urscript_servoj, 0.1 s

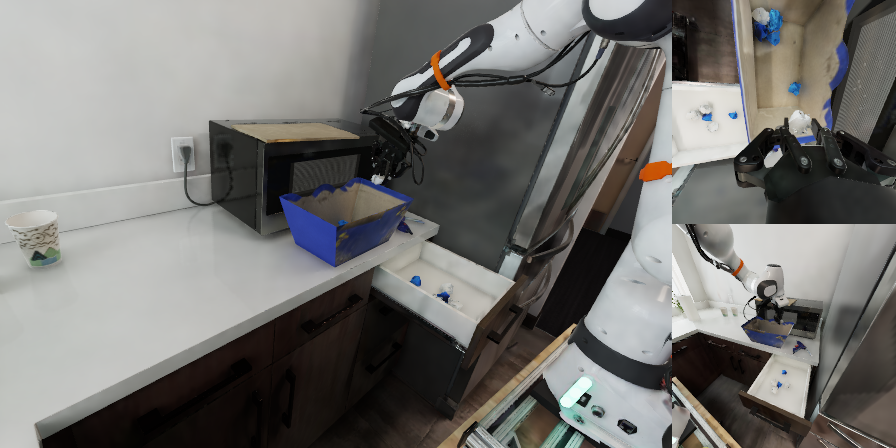R joints 6 14 -12 -117 16 149 59, 666 -55 211, 30 7 -95, 93 20 31, 44. Camera -27 661 496, 70 -57 -43, -58 -80 13
servoj([0.0997, 0.2501, -0.2061, -2.0347, 0.2846, 2.5982, 1.0323])
rq_move(127)

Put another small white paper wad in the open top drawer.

servoj([0.0731, 0.2339, -0.2233, -2.0491, 0.2828, 2.5888, 0.9889])
rq_move(243)
